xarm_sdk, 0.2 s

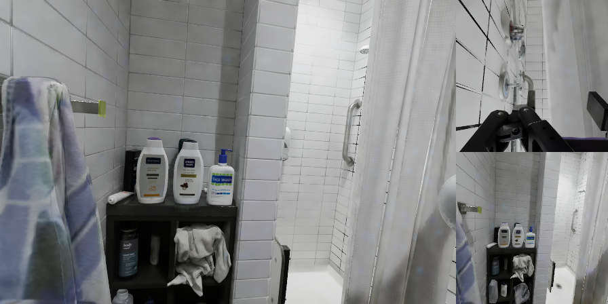R 228 -741 359, 77 -35 -54, 41 91 -1, 60. Camera -21 526 269, 87 -48 -9, -48 -87 8
arm.set_servo_cartesian([228.2, -741.2, 358.9, -179.4, 57.7, 156.4])
arm.set_gripper_position(572)

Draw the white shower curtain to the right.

arm.set_servo_cartesian([226.6, -732.4, 357.5, -180.5, 57.9, 155.9])
arm.set_gripper_position(579)
